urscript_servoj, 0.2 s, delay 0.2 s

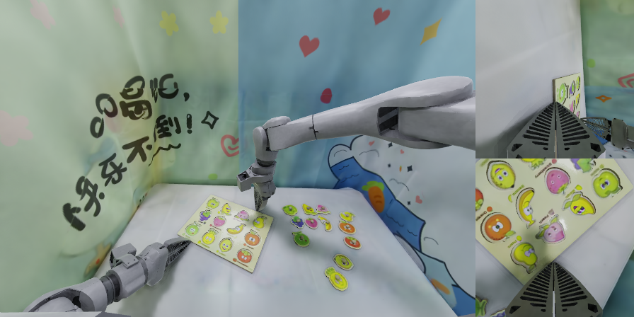R joints 23 -26 -114 -93 23 -40 57, 377 -62 17, 4 1 -100, 93 37 4, 0. L joints 111 -3 -32 -128 -110 56 32, 234 203 13, 75 -43 -50, 44 -25 86, 0. Base. Camera -119 25 584, 84 0 -54, 0 -100 0
servoj([0.4086, -0.4502, -1.9875, -1.6162, 0.3932, -0.7021, 1.0032]) # right
rq_move(255) # right
servoj([1.9312, -0.0494, -0.5586, -2.2361, -1.9201, 0.9861, 0.5625]) # left
rq_move(255) # left
set_base([0.000, 0.000, 0.0000])

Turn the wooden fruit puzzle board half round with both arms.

servoj([0.4118, -0.4639, -1.9915, -1.6463, 0.3980, -0.7220, 1.0060]) # right
servoj([1.9030, -0.0426, -0.5556, -2.2179, -1.9155, 0.9753, 0.5664]) # left
set_base([0.000, 0.000, 0.0004])
